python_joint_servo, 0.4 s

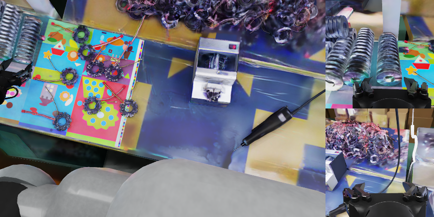R joints 84 -75 -85 116 4 -30 -78, 297 -463 269, 78 28 -57, 34 -94 0, 89. L joints 98 -41 -42 -81 -46 6 11, 354 566 35, 77 4 -64, 5 -100 0, 73. Camera 108 12 1133, 18 4 -98, 23 -97 0
right.servo_j([1.461, -1.306, -1.476, 2.022, 0.078, -0.521, -1.357])
right.gripper.move(0.089)
left.servo_j([1.708, -0.716, -0.732, -1.408, -0.806, 0.100, 0.191])
left.gripper.move(0.073)

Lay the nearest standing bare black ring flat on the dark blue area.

left.servo_j([1.700, -0.717, -0.727, -1.404, -0.804, 0.100, 0.191])
left.gripper.move(0.047)
